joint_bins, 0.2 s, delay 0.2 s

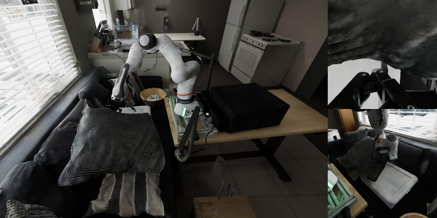R joints -46 51 34 -124 12 185 44, 598 -77 254, 39 27 -88, 91 4 41, 51. Camera 253 974 1078, -8 -80 -59, -99 10 0

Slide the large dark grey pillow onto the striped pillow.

136 126 125 126 131 127 132 150
